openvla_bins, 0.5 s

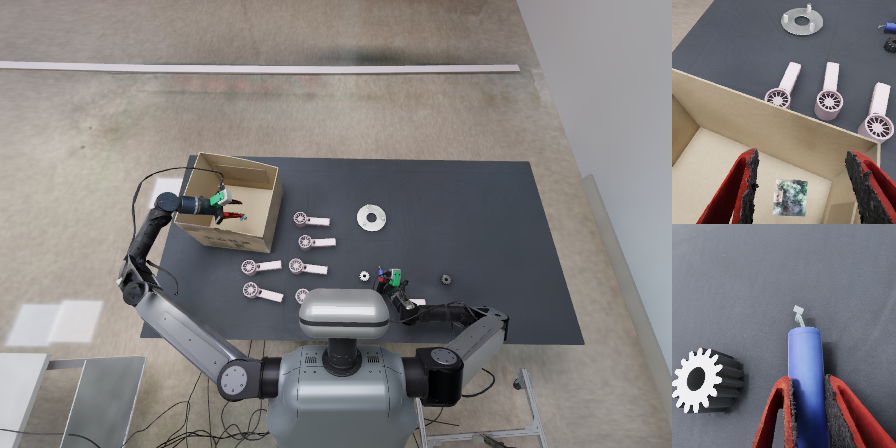R 198 236 1227, -28 -39 88, 93 12 34, 19. L -353 -53 1040, 76 5 65, 26 89 -37, 45. Camera 1246, 2 -39 -92

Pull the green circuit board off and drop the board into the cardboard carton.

128 129 132 129 129 128 88 127 129 128 128 127 128 126
